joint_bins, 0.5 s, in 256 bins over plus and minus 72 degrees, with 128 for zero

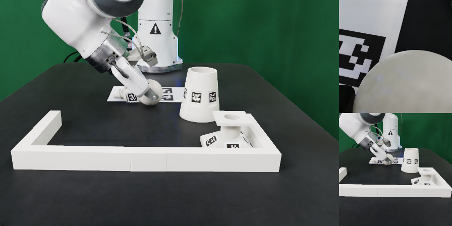R joints -15 27 -2 -142 55 128 55, 356 -25 34, -12 71 -70, 99 16 0, 60. Camera 1082 -41 249, -93 8 -35, 8 100 3

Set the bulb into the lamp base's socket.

134 110 127 125 109 126 142 61
